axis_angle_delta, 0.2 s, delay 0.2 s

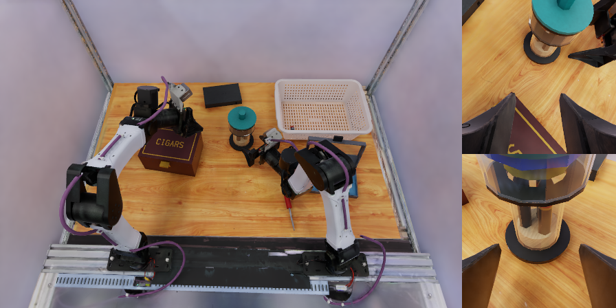R 417 -53 57, 77 64 -2, 64 -77 0, 84. L 408 141 192, 48 -77 -43, -77 -60 21, 48. Camera -167 0 976, 50 3 -86, 2 -100 -2

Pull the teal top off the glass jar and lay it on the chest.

right position: 0.0 0.0 0.0; gripper: 8.5
left position: 4.0 -6.0 1.7; rotation: -0.43 -0.52 -0.74 26.5; gripper: 4.8
